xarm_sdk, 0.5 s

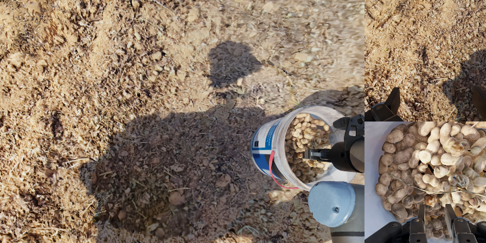R 439 -475 233, 0 0 -100, -10 -99 0, 27. L 372 338 461, 46 -1 -89, 1 -100 2, 88. Camera 456 7 868, 13 -14 -98, -2 -99 14
right.set_servo_cartesian([438.6, -475.5, 232.9, -179.8, 0.0, -5.9])
right.set_gripper_position(260)
left.set_servo_cartesian([372.4, 338.4, 461.5, 178.9, -27.4, 1.4])
left.set_gripper_position(850)

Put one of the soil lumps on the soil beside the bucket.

right.set_servo_cartesian([437.7, -473.1, 225.6, -179.9, 0.6, -6.5])
right.set_gripper_position(256)
